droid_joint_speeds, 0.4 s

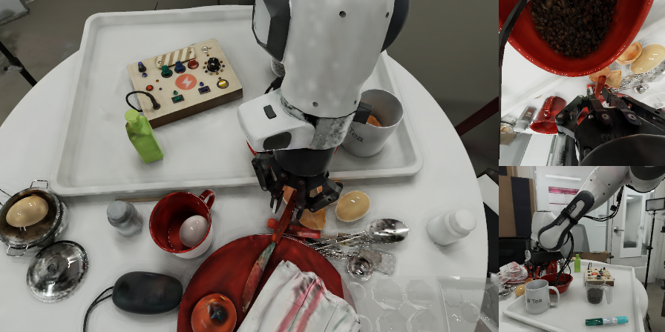R joints 2 76 0 -58 -15 150 41, 819 24 49, 30 -10 -95, 46 88 5, 28. Camera 994 -33 546, -45 0 -89, 1 100 0

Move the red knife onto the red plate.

[0.00, 0.06, -0.01, 0.06, 0.00, 0.00, 0.01, 0.71]
